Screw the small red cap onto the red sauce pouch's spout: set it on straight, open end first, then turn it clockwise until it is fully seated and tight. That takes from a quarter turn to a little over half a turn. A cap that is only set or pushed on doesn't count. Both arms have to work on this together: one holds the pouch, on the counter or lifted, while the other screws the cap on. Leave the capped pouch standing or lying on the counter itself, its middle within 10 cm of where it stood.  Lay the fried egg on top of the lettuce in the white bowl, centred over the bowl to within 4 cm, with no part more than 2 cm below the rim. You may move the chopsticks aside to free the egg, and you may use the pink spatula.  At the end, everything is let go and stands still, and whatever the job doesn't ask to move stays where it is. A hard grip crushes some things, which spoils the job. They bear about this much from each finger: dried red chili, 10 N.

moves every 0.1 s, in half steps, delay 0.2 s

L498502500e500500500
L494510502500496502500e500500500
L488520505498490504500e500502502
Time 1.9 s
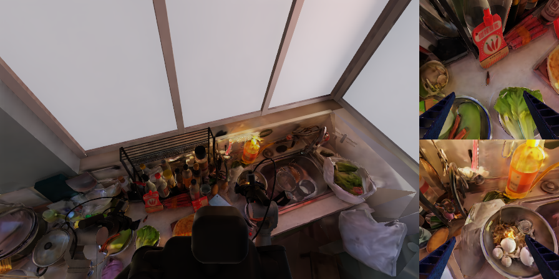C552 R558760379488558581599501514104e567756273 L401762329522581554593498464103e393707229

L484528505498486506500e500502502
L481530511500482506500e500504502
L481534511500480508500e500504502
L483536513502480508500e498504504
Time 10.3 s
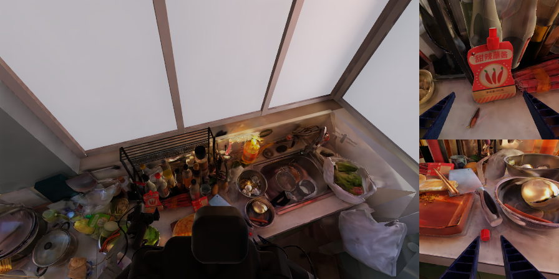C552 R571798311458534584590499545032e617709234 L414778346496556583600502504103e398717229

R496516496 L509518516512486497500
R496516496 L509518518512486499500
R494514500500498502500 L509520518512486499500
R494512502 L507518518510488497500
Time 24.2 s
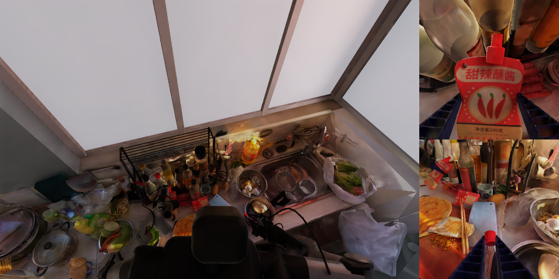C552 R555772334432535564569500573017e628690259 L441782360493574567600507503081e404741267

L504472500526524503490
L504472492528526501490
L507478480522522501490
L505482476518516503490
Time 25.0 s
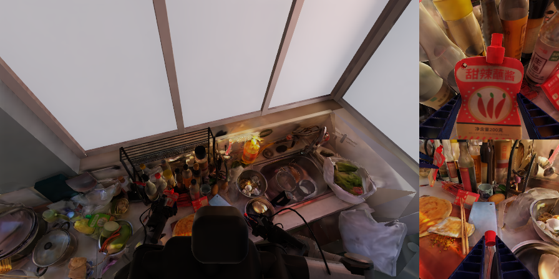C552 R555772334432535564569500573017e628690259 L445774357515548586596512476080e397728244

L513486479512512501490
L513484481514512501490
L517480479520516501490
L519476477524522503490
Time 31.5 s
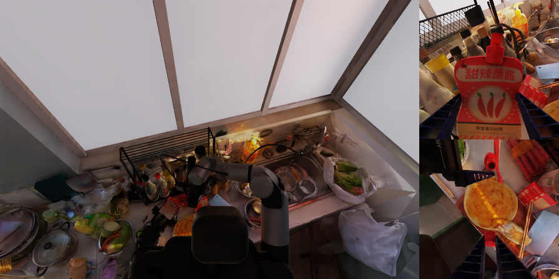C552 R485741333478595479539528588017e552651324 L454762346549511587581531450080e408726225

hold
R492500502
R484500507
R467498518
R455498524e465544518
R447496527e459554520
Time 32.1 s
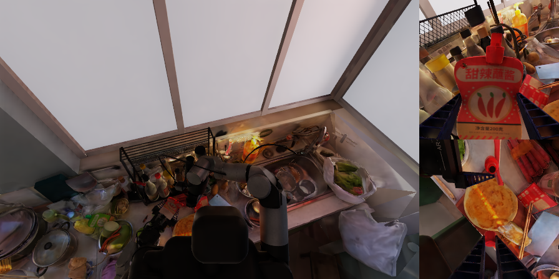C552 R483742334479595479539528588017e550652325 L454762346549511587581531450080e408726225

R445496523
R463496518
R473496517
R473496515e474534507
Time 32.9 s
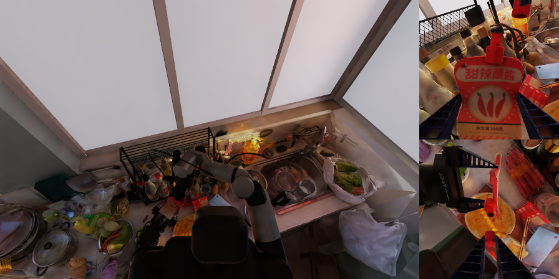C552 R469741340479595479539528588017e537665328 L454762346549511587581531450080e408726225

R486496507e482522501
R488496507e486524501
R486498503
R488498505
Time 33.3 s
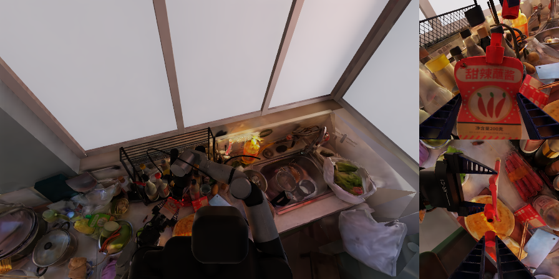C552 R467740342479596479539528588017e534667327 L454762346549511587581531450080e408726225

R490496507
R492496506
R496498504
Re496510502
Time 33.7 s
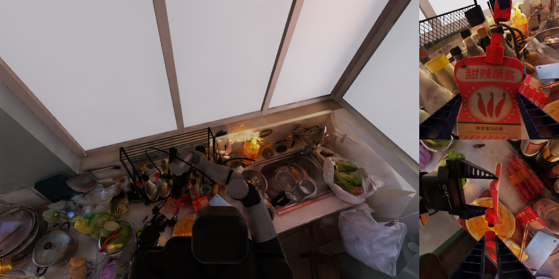C552 R465740343479595479539528588017e532669327 L454762346549511587581531450080e408726225

Re498510502
R496498498
hold
hold
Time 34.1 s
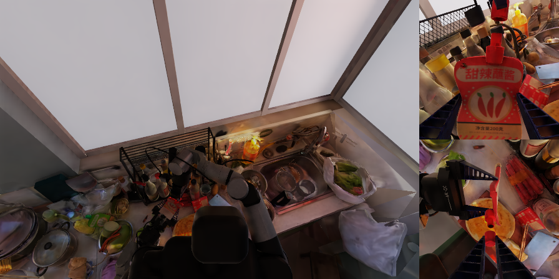C552 R465740343479595479539528588017e532670327 L454762346549511587581531450080e408726225

hold
hold
hold
hold
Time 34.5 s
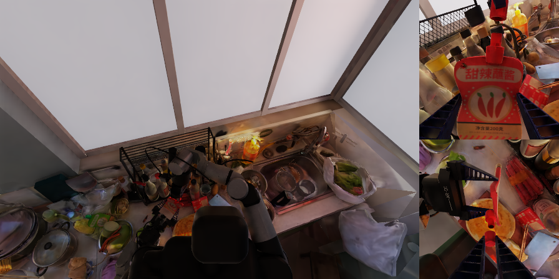C552 R465739343478595479539528588017e531670327 L454762346549511587581531450080e408726225

R500502500
R500504500500500498490
R498506502
R498506504502500496490
R498508504
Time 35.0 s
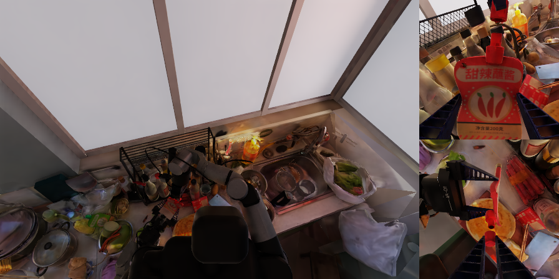C552 R465740343479595479539528588017e531671327 L454762346549511587581531450080e408726225

R496510502
R498510502
R496510502
R494510502e492518502
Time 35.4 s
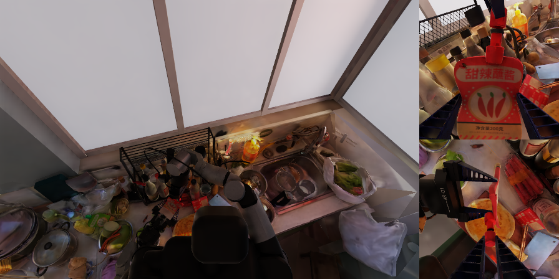C552 R464742343480596479539527588017e529672326 L454762346549511587581531450080e408726225

R494510502e492520500
R496506498
R496504500
R496506500
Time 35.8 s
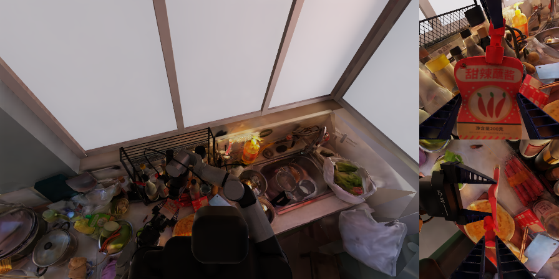C552 R463743343480596480539527588017e528674326 L454762346549511587581531450080e408726225

R498504500
hold
hold
hold
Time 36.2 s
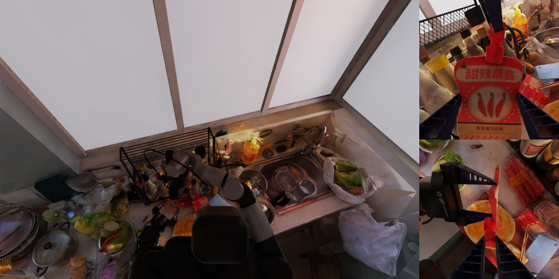C552 R463744343481596479539527588017e528675326 L454762346549511587581531450080e408726225

R500500500500500500518
R500500500500500500518
R498500500502502506515 L498498500
R498500500503504512500
R502502498507504520500
R500502494511506527500
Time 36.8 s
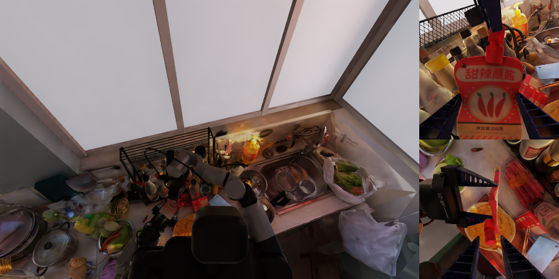C552 R462744343477595481540527587033e531674328 L454762346549511587581531450080e408726225

R501500490511506529500 L498500498500498502490
R501500488511504529500
R503502490507504522500
R505504490505502516500e548512506
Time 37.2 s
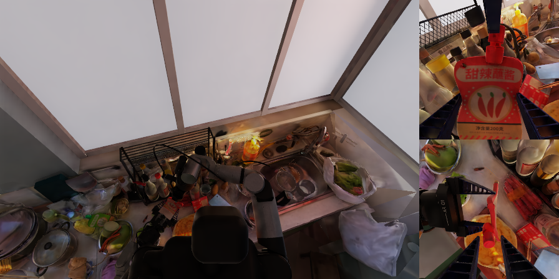C552 R461744344458590490540528587033e548672333 L454762346549511587581532451080e408726224

R502502494504500508500
R500500496
hold
hold
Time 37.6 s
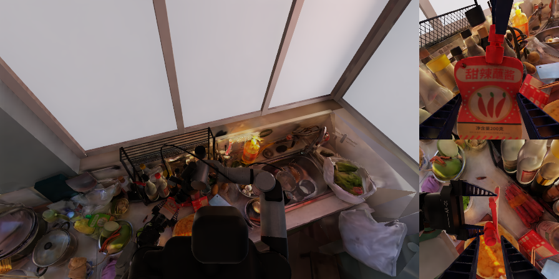C552 R462744343449586494539529588033e558674334 L454762346548511587581532451080e408726224

hold
R498500502500500500495
R498502502500500500495
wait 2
R500500500500500500471
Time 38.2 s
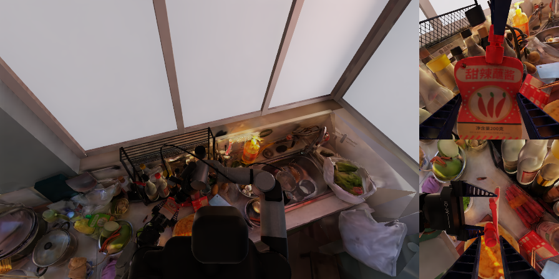C552 R462744343449586494538529588029e557674334 L454762346548511587581532451080e408726224

R500500500500500500471
R500500500500500500484
R500500500500500500484
R500500500500500500484
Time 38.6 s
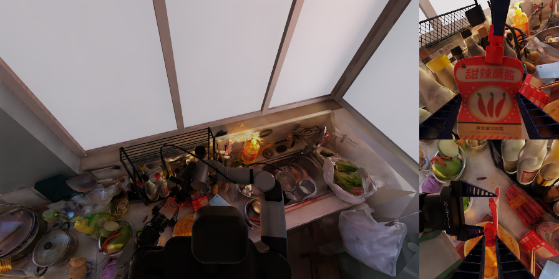C552 R462744343449586494538529588017e557674334 L454762346548511587581532451080e408726224

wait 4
R500500500484526497490
R498504500468552496490
R496506500464562496490
R498504500464562494490
R500502500464560494490
R500502500464560496490
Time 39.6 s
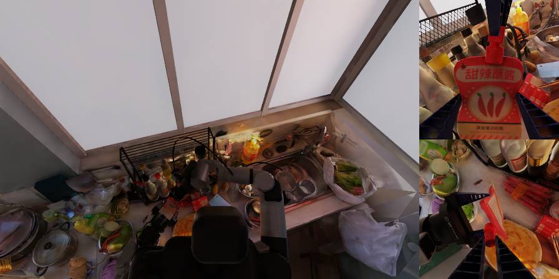C552 R461745343449586494567544560017e557674334 L453762346548512587581532451080e408726224

R500502500464560496490
R500500500466560496490
R500500500466560494490
R500500500464560496490
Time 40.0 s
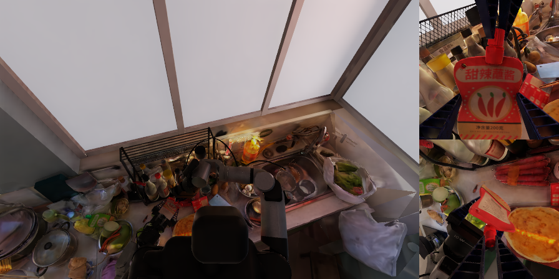C552 R461745343449586494585551510017e558672334 L454762346548512587581532451080e408726224

R500500502464560496490
R498502502466560496490
R498502502466560496490
R500500500464560496490
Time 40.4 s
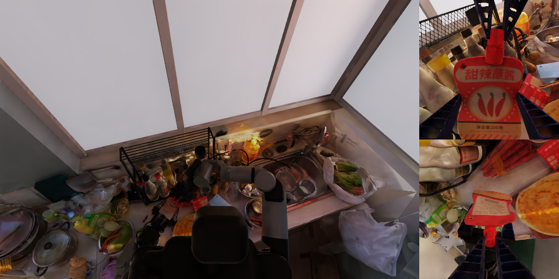C552 R461746343449586493580544458017e559670333 L453762346548512587581532451080e408726224

R498502500464562496490
R498502502466560494490
R500500502466560494490
R500500500500500500490 L504496498
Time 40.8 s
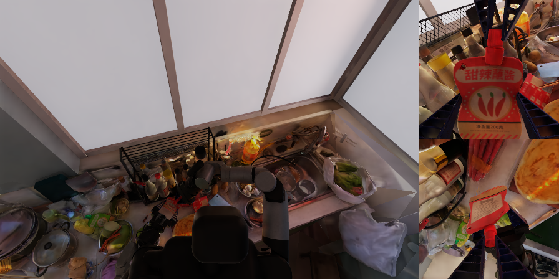C552 R461746343449586493552524418017e559666332 L453762346547512587581532451080e408726224

R500500500500500500490 L504496498
R500498500488518499490
R502498500496508500490
hold
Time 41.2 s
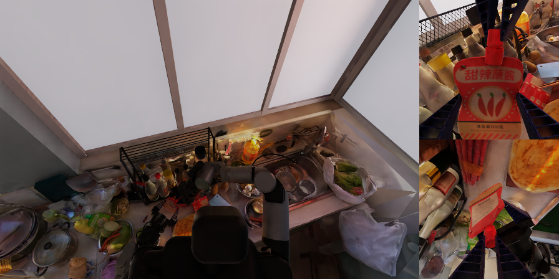C552 R461746343450586493539515409016e559664331 L453762346547512587581532451080e408726224

hold
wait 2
R500500500494510500490
R500500500488520497490
R500500500500500500490
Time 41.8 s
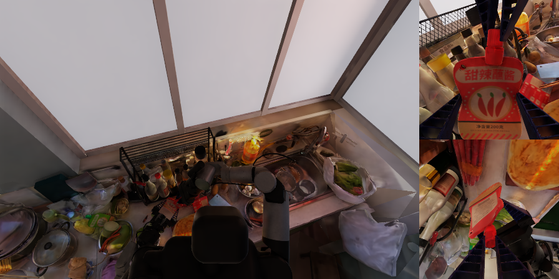C552 R461746342450586493536513408016e559664331 L453762346548512587581532451080e408726224

R500500500500500500490
R500500500496506500490
R502498500
hold
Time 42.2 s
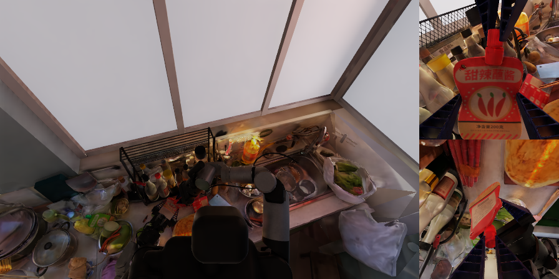C552 R461746342450586493532510406016e559663331 L454762346548512587581532451080e408726224

hold
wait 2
R500500500500500500522
R500500500500500500522
R500500500500500500518
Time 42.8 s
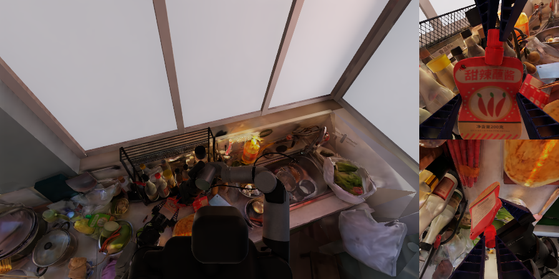C552 R461746342450586493531510405018e559663331 L454761346548511587581532451080e408726224

L494506502
L494506502
L496504502
hold
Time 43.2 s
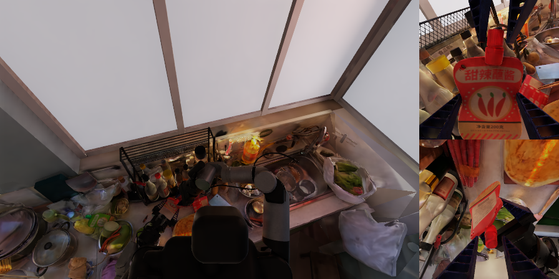C552 R461746342450586493531510405037e559663331 L454761346548511587581532451080e408726224

R502498500
hold
R510486501
R516474501
R528470499500506498500e534494496
R540474496498510496500e542492494
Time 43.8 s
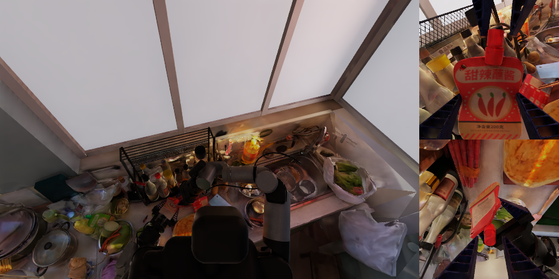C552 R463744343450586493531510405037e561662330 L454762346548511587581532451080e408726224

R553488489496512492500
R559500489497516490500
R563508487497518488500
R565510487497520488500
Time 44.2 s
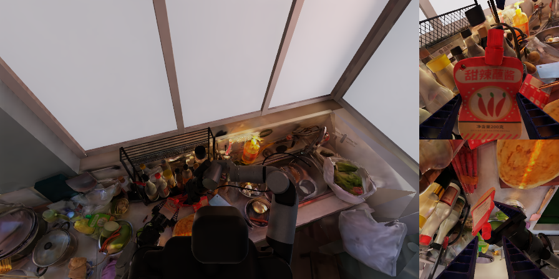C552 R472740342453588495523507403037e569659328 L454762346548511587581532451080e408726224

R559518491499520488500e539498490
R554528493499522488500e534510498
R542540492495522488500
R538550498495520488500
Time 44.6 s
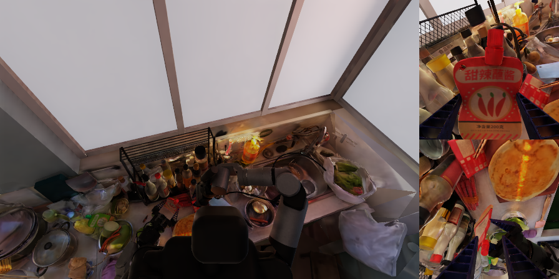C552 R484743341461592501507504400037e575654325 L454762346548511587581532451080e408726224

R534556504497522488500
R534558502497522486500e495522512
R534556502497520486500e499532516
R532556500495522488500
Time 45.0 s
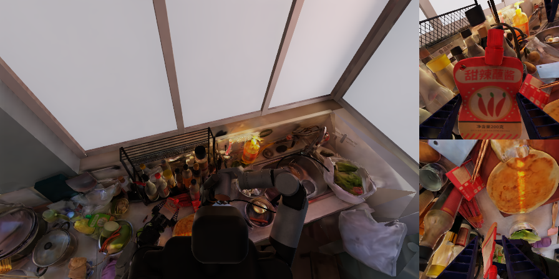C552 R492753341470595504490501400037e575655325 L454762346548511587581532451080e408726224

R532558502495522488500
R534558502495522488500e495534516
R534558504495524488500e499544518
R532558502495524488500
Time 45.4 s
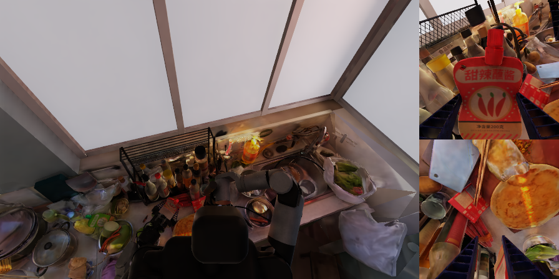C552 R499764342479598505474499403037e573660328 L454762346548511587581532451080e408726224

R530554502497518490500
R532548504498514492500e509546512
R522534503498510494500e518548509
R516526499498506498500
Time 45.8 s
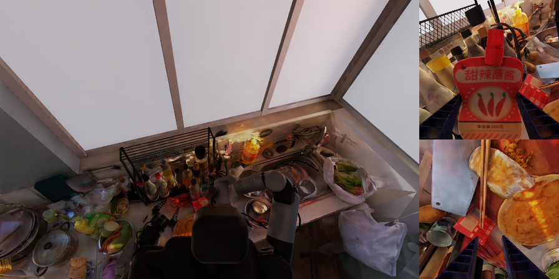C552 R505776342488599505460500408037e572667331 L454762346548511587581532451080e408726224

R512522501500504498500
R516522499
R512518499498502498500e520536501
R510516501e524540501
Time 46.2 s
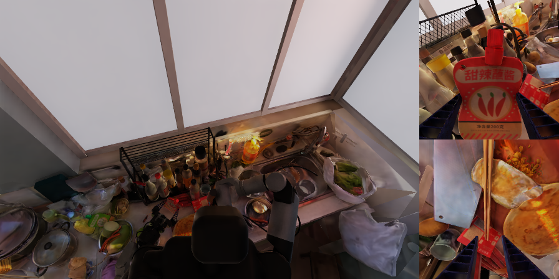C552 R509781343491599505456500410037e575674332 L454762346548511587581532451080e408726224

R504510500
R504508502500502500500
R506508502
R508510500
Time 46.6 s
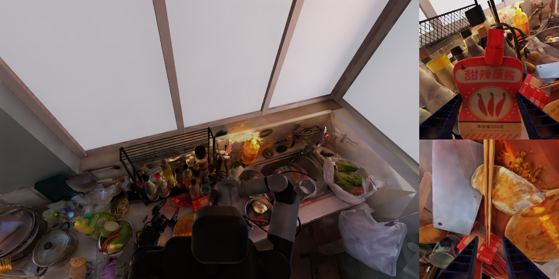C552 R511784342492600504455500411037e577679332 L454762346548511587581532451080e408726224

R508510500500502500500e514524499
R504506500e514524499
hold
hold
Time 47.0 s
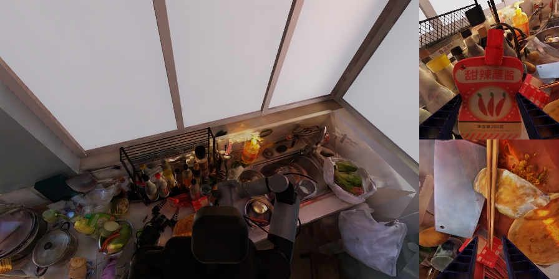C552 R512785343492600504454500411037e578681332 L454762346548511587581532451080e408726224

hold
hold
R500504500 L496500500498498500490
R500506500 L494502502498496500490
R500514500500502500500 L488506501496492498490
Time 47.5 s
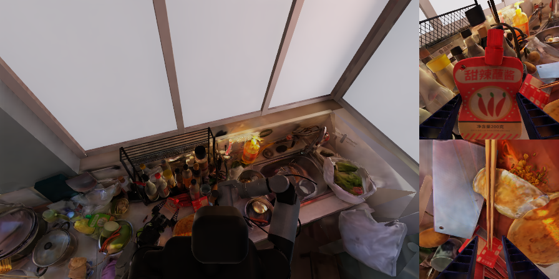C552 R512786343492600504454500411037e579682332 L453762346548512587581532451080e408726224

R500520500500504500500 L482508503494490496490
R500522498 L480510503494488496490
R500522500500504500500 L478510505494488496490
R500522500e504530500 L478510505494486494490
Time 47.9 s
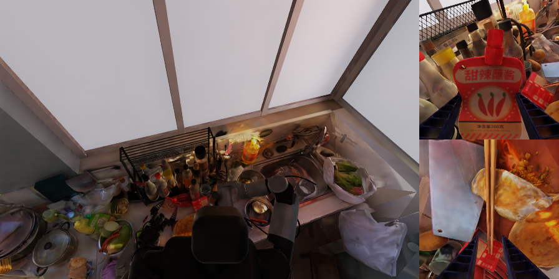C552 R512788343492600505453500412037e579684332 L450763347543514589585529455080e409726223

R500522500e504530498 L478510505494486496490
R498518500 L478510503494488496490
R498516502 L480508503494488494490
R500518500 L478510505494486494490
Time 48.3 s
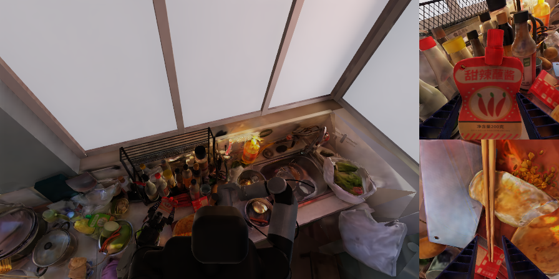C552 R512792342492600505452500412037e579688332 L445765348534516593590524463080e411727222

R500520500 L478510505494486496490
R500520500 L478510505494488496490
R500518500e502524498 L480508505496488496490
R500514500e504522496 L478508505496486496490
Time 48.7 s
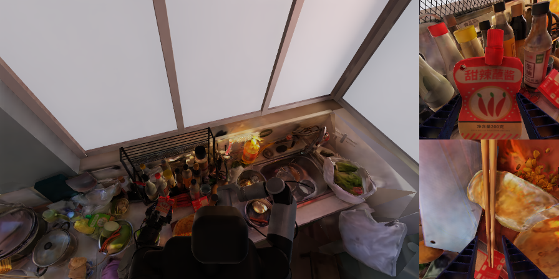C552 R512796343492600505452500412037e578691333 L441768349526519595594519471080e414728221

R498508500 L478508505494486494490
L480508507494488494490
L480508507496488496490
R500500502500500500469 L478508507496488496490
